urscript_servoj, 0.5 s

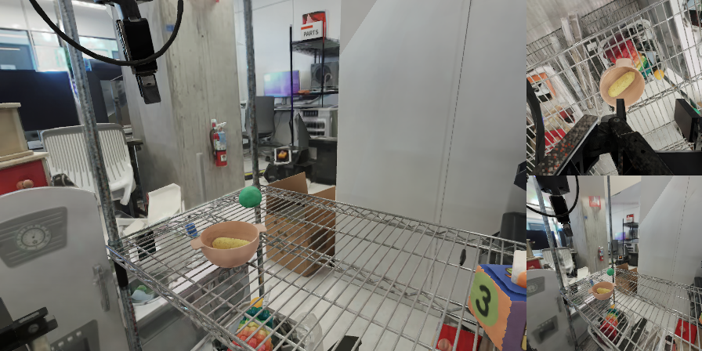R joints 4 -2 11 -130 6 139 34, 543 156 332, 18 11 -98, 38 91 17, 51. Camera 324 -258 326, 71 64 -28, 66 -75 -4
servoj([0.0747, -0.0393, 0.1875, -2.2663, 0.1076, 2.4256, 0.5954])
rq_move(109)

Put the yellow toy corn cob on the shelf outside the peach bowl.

servoj([0.0750, 0.2124, 0.1720, -2.0861, -0.0096, 2.4491, 0.8901])
